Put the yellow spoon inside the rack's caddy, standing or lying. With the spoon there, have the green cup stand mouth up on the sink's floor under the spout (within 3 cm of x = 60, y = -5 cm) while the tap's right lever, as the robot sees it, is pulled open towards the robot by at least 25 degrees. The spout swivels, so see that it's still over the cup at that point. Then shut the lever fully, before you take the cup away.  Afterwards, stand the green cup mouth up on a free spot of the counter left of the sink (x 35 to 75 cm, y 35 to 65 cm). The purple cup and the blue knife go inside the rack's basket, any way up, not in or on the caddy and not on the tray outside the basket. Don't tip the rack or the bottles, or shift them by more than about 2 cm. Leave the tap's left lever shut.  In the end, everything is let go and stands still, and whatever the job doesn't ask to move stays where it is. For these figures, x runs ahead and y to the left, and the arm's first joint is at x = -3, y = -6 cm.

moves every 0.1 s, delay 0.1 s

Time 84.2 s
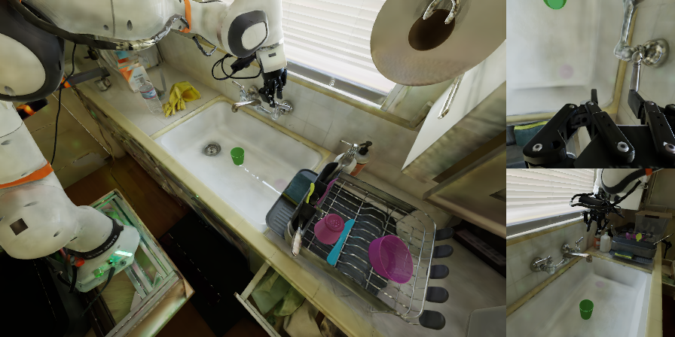C554 R524604406521597510559479578047e414525326

R520498528500500494500
R518497527501500494500
R516497526501500495500
R515496526501499495500
R515497525500499495500
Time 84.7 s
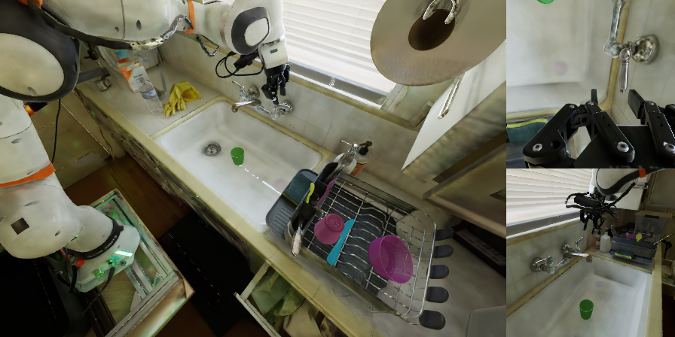C554 R527603409525596509559477577047e416527329

R513498523500499495500
R511499520500499496500
R509500518501499497500
R509499517501499497500
R509499517501499497500
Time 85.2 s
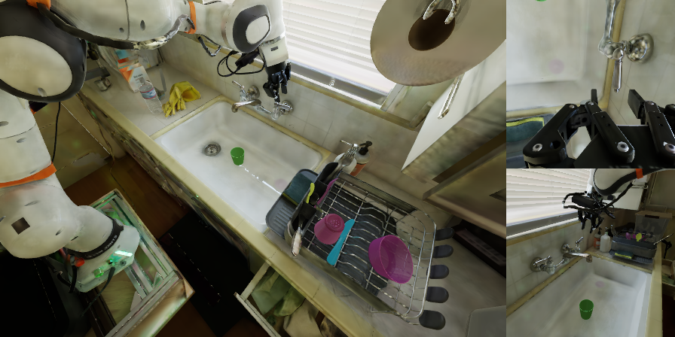C554 R528602411526596509559477577047e417529331

R508499517
R507500516
R506501512
R505500507
R503499502
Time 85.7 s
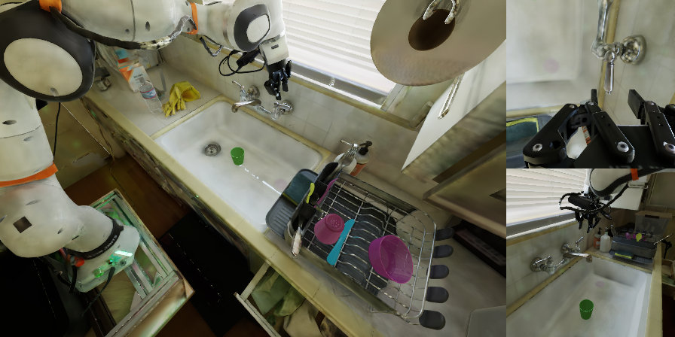C554 R530603415529595509558475578047e417530333

hold
R499498499
R497499499
R497500499
R497500499
R497500499
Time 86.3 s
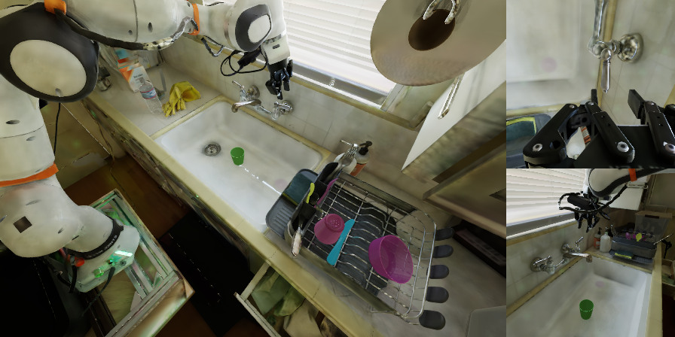C554 R531602415529595510558475578047e418531333

R497500499
R497500499
R498500498
R501513500
R505526501
R509538503
R513545504
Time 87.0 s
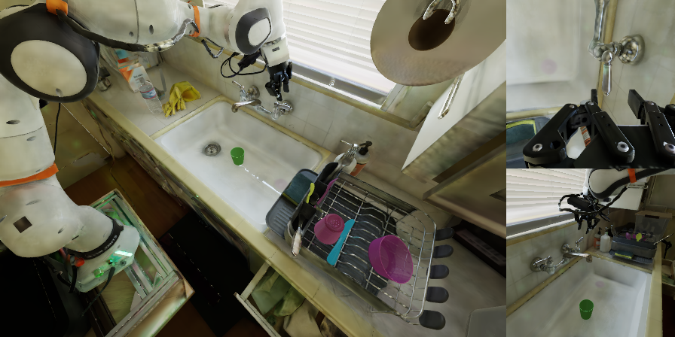C554 R531606416529595510558474577047e419532334

R516546505
R516542505
R514534505
R510520504
R507509504
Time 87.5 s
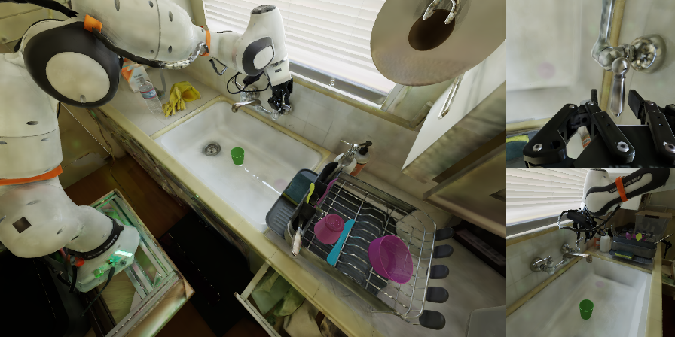C554 R535621416528595509559475577047e422536337

R506502504
R505500504
R505500504500499500460
R505501503500499500460
R504503502500499501460
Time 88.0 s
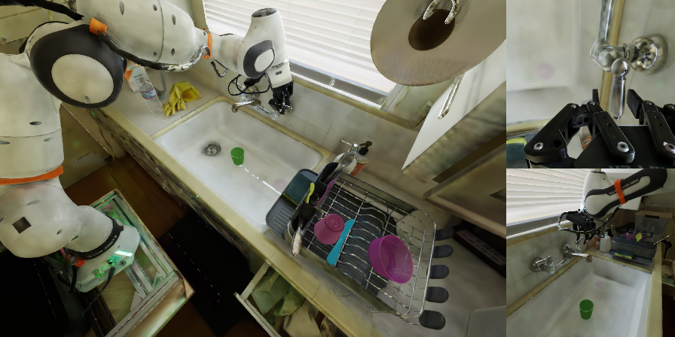C554 R536621417529595510558474577033e423537338

R502503502499499501467
R501503501499499501477
R499503499499500501482
R499503499499500501482
R499503499499500501482
